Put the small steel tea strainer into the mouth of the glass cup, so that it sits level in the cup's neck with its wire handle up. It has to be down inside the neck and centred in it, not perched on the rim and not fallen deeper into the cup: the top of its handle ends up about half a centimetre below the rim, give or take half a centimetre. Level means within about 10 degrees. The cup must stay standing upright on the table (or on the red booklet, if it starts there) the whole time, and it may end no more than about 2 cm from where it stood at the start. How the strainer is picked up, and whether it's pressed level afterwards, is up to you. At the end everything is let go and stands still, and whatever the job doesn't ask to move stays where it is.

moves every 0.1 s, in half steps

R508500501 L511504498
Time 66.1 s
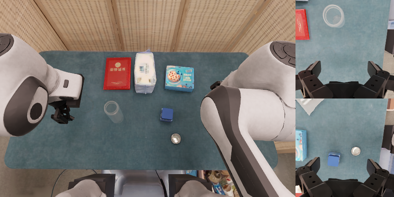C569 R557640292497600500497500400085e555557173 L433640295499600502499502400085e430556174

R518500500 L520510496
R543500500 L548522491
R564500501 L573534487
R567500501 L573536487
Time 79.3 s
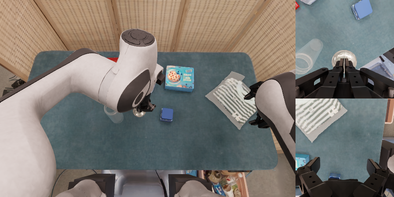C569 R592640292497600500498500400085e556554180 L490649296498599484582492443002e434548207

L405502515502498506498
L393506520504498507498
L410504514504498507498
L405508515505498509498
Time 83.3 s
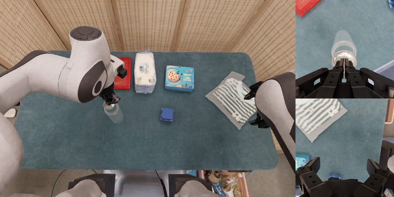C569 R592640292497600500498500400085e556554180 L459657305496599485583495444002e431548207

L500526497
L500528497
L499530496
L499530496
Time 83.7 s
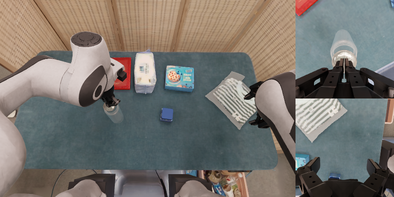C569 R592640292497600500498500400085e556554180 L459660303496599485583495444002e431548207

L500528497
L502524499
L503524503
L504526505
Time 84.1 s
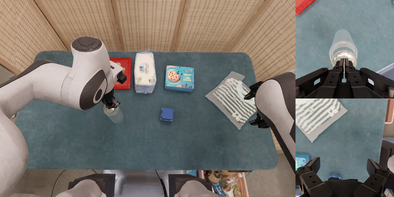C569 R592640292497600500498500400085e556554180 L458663303496599486583495444002e431548207

L504528505
L504532505
L504528505
L505524506
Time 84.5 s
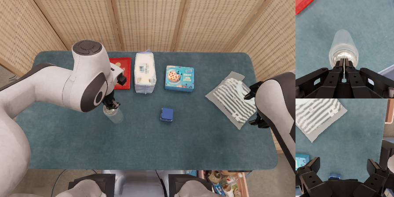C569 R592640292497600500498500400085e556554180 L458665302496599486583495444002e431548208

L505518506
L504514507
L504514507
L504514507
L504512507
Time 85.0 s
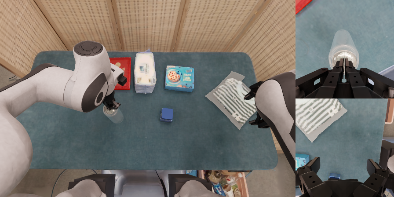C569 R592640292497600500498500400085e556554180 L458666302496599486583495444002e432548209

L504508507
L504502507
L504498507
L501494504
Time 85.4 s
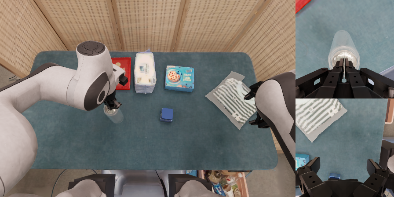C569 R592640292497600500498500400085e556554180 L459668303496599485583495444002e432548211

L498494501
L499496498
L497498497
L496498495
L496498495
L496498495
L496498495
L496498495
L496498495
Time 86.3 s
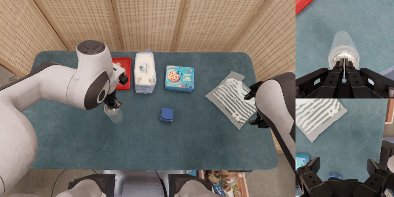C569 R592640292497600500498500400085e556554180 L459667304496599485583495444002e432548211

L497498497
L497498497
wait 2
L500498497503500500498
L499500496507500499498
L499504496511500498498
L498506494516500497498
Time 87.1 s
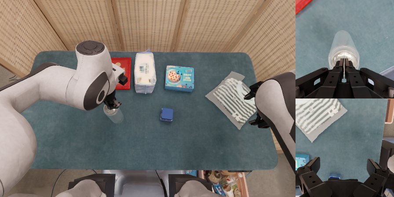C569 R592640292497600500498500400085e556554180 L459667303496599486583495444002e432548211

L499510496519500494498
L500510494519502494498
L500510494519502494498
L502510496519502494498
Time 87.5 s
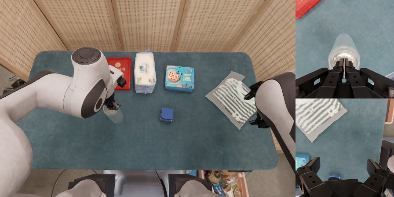C569 R592640292497600500498500400085e556554180 L458668303498600493583498444002e431548207

L502512496516502494498
L502514496512502495498
L503514497509502495498
L504516499506502498498
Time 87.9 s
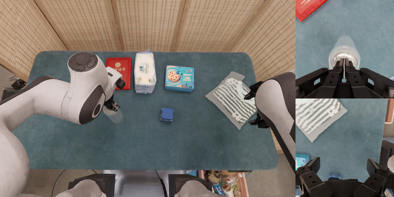C569 R592640292497600500498500400085e556554180 L458668303499600498583500444002e431548204

L506516498505502496514
L506516498503502497509
L504516499503502497508
L506512500
